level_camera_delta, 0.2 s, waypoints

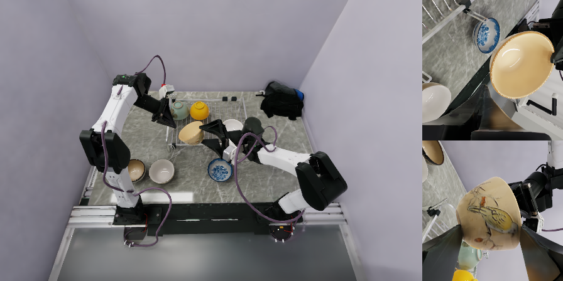R -17 606 379, -98 -2 -18, -3 -96 26, 73. L -141 614 441, 79 61 -5, 58 -77 -26, 0. Camera 855, 2 86 51, 100 -2 0

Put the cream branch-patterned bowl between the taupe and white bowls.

R506508510499507498477 L499502500499500500500
